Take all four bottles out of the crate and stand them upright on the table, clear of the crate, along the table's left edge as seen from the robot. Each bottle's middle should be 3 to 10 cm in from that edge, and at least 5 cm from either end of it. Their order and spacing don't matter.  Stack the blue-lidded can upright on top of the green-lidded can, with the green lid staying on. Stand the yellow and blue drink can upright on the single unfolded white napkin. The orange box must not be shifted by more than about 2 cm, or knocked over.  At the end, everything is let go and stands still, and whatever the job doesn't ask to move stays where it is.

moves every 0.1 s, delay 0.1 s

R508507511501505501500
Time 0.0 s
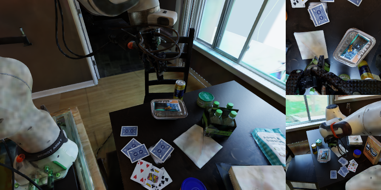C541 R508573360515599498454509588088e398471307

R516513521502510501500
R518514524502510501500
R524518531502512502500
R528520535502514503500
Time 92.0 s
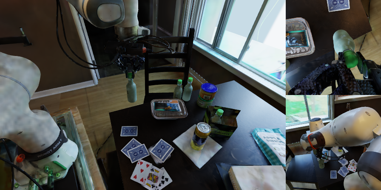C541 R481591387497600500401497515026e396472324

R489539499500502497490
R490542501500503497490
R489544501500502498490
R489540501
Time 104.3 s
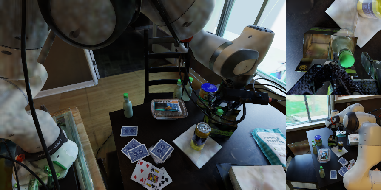C541 R579620356499600501402499518046e478503319

R505500500
R504499500
R502499500
hold
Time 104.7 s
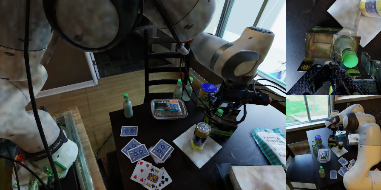C541 R581620356500600501402500518046e479504319

hold
hold
hold
hold
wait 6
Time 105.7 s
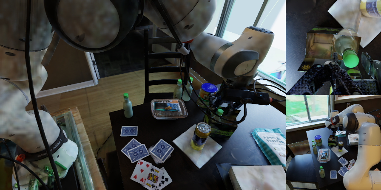C541 R581620356500600500402500518046e479504319

hold
R500499500500500500460
R500498500500500500460
R500498500500500500460
R500498500500500500468
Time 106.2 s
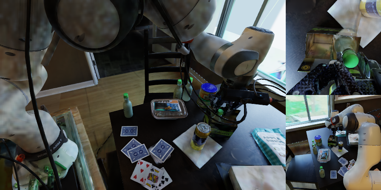C541 R581620356500600500402499518029e479504319

R500498500500500500474
R500498500500500500475
R494485500500500500475
R487472500
R487451500
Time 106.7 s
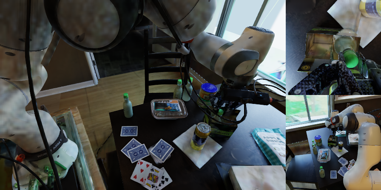C541 R581620356499600500402499518026e478504319

R487433500
R488423500
R489419500
R490421500
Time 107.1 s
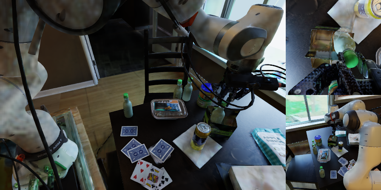C541 R580604356500600498402500518026e473498320

R492424500
R494431501503499500490
R495438501503498500490
R496459502504498500490
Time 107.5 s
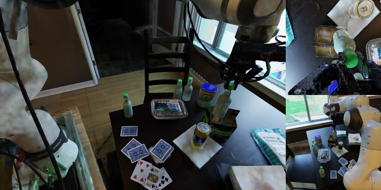C541 R579581355500600497402501520026e467491320

R496477502504498501490
R497491502504498501490
R497498502504498501490
R498499503504498501490
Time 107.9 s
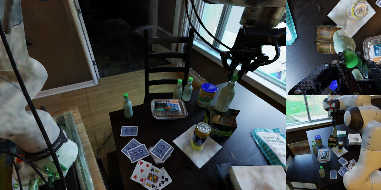C541 R578574355501600497402501520026e465489320

R498499503504497501490
R499499502503498501490
hold
hold
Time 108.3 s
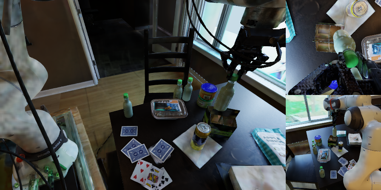C541 R578574356500600500402500518026e465489320

hold
hold
hold
hold
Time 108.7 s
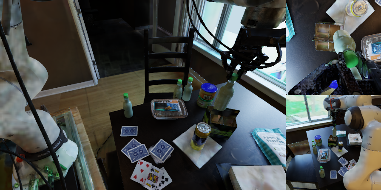C541 R578573356499600500402499518026e464489319

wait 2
R486500506
R473500512
R466499514
R458497515
R454496514499502497490
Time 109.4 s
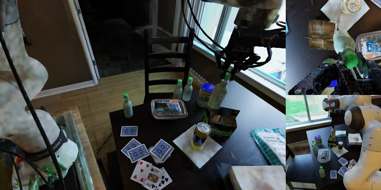C541 R572574360497600501401497516026e462487320

R450496514499502497490
R458497510499502497490
R457498509498503497490
R456498510498503496490
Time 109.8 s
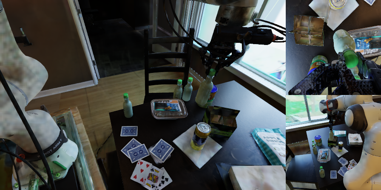C541 R560574365496600501401496515026e453481321

R453499513499503496490
R460498511499503496490
R458498511499503496490
R457497511499503496490
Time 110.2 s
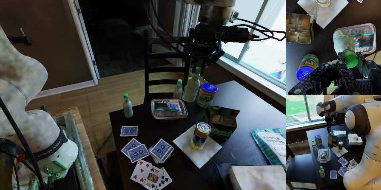C541 R549574370496600501401496515026e444477322

R454497513499503496490
R462497510499503496490
R461497511499503496490
R460497511499503496490
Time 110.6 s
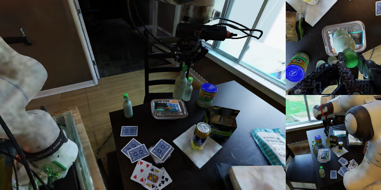C541 R537574375496600501401496515026e436474324

R456497514500503496490
R463497511500503496490
R462496511499503495490
R461496511499503495490
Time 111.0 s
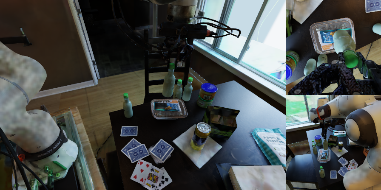C541 R525574380496600501401496516026e427472325

R457496513500503495490
R464496511500503495490
R464500510500503495490
R464504510500503495490
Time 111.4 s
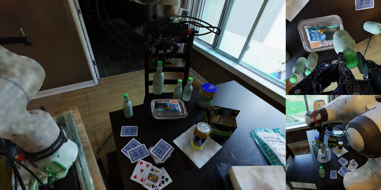C541 R514574385496600500401496516026e418471326

R460508512500503496490
R468507510500503496490
R473516508500503495490
R478524506500503495490
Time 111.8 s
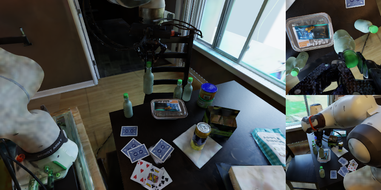C541 R502577389496600500401496516026e411470326

R478533506500503495490
R483529505500502496490
R487532505501502496490
R491536505501502497490
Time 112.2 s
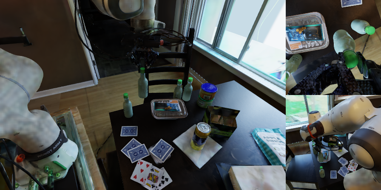C541 R496586391497600499401497516026e410471327

R493542506501503497490
R495537506501502498490
R495539506501502498490
R497541506500501497490
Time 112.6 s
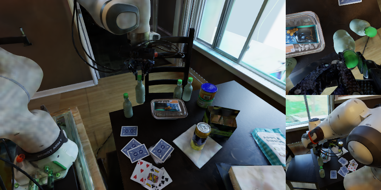C541 R492597392497600500401497517026e413471328

R498542505500501497490
R498539505500501497490
R499534505
R501528504
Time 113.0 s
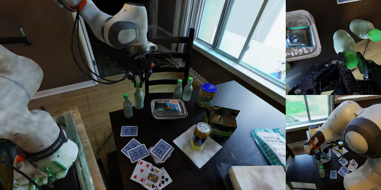C541 R490608392498600500401498517026e421471329

R502523504
R502519504
R502515504
R502513504
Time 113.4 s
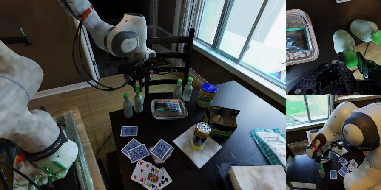C541 R489615393498600500401498517026e429473330

R503511503
R503510503
R503510502
R503509502
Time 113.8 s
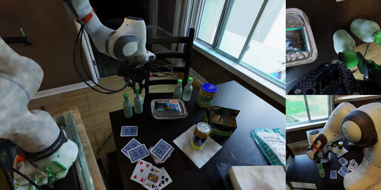C541 R488619393498600500401498517026e432474330

R503506501
R504504501
R504502501
R505501501500501497490
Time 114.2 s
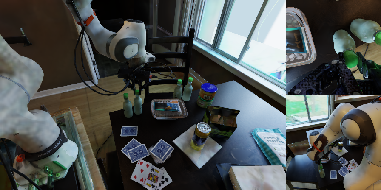C541 R488620394497600500401497517026e434474330

R505501501500501497490
R505500501500501497490
R503500501
hold
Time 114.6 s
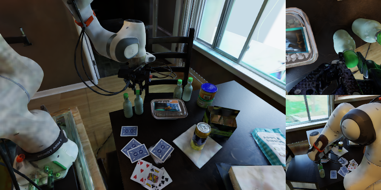C541 R489620394499600500402499518026e435474330

hold
hold
hold
hold
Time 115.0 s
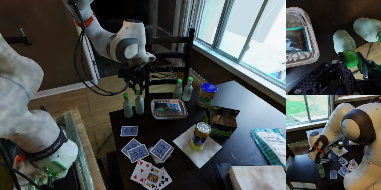C541 R489620394500600500402500518026e435474330

hold
hold
hold
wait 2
R500500499500500500528
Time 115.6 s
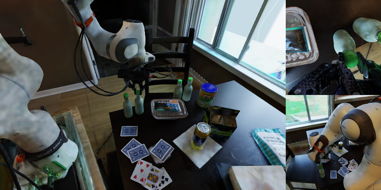C541 R489621394500600500402500518026e435474330

R500499500500500500528
R500499500500500500528
R500499499500500500520
R500488499500500500511
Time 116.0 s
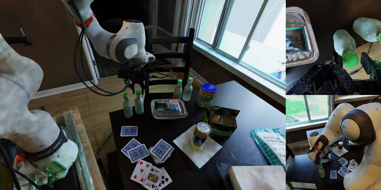C541 R489621394500600500402500518048e434474330

R500477499
R499461499
R498447498
R497443498
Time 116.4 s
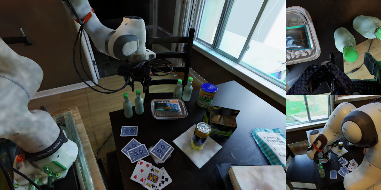C541 R490616394500600501402500520054e429473330

R496444497
R494461497
R494478497
R494491497500498503500
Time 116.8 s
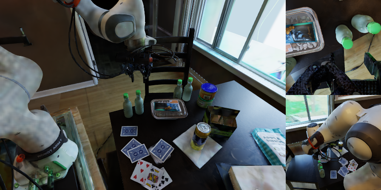C541 R491601395503600500402502519054e415471329

R494499497500498504500
R494501497500498504500
R495501498500498504500
R496501499
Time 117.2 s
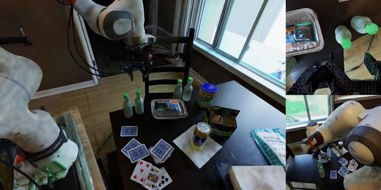C541 R490600394502600500402502519054e413471328

R498500500
hold
hold
hold
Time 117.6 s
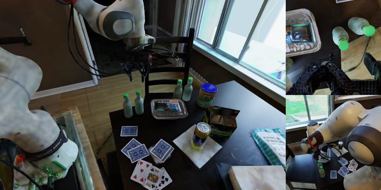C541 R489600394500600500402500517054e413471328

R502499501
hold
hold
hold
hold
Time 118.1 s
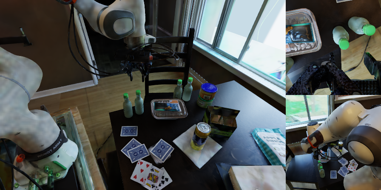C541 R489600394500600500402500518054e413471328

hold
hold
hold
hold
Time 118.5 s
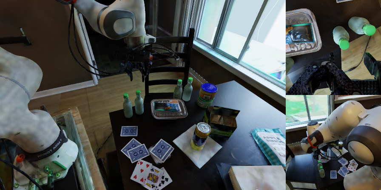C541 R489600394500600500402500518054e413471328

hold
hold
hold
hold
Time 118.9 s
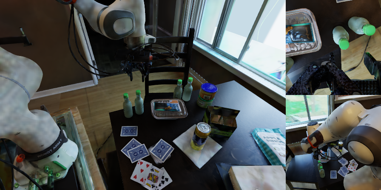C541 R489600394500600500402500517054e413471328

hold
hold
hold
hold
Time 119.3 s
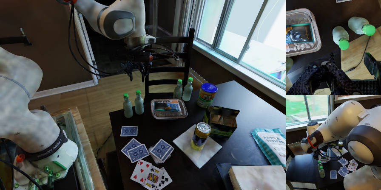C541 R489600394499600500402499517054e413471328

done
